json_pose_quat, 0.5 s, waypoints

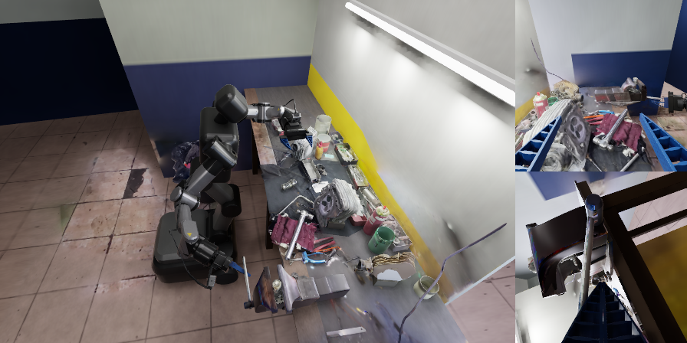R 60 -717 53, 82 -52 -22, -1 37 -93, 0. L 369 -260 312, 3 -100 0, -100 -3 -1, 100. Camera 36 -1163 1060, 10 71 -70, 99 -14 0
{"right": {"position": [0.060, -0.717, 0.053], "rotation": [0.381, -0.268, 0.733, -0.495], "gripper": 0.000}, "left": {"position": [0.369, -0.260, 0.312], "rotation": [0.491, 0.506, -0.495, 0.508], "gripper": 0.100}}

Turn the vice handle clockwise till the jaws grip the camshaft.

{"right": {"position": [0.066, -0.730, 0.089], "rotation": [0.386, -0.271, 0.724, -0.503]}, "left": {"position": [0.370, -0.259, 0.312], "gripper": 0.101}}
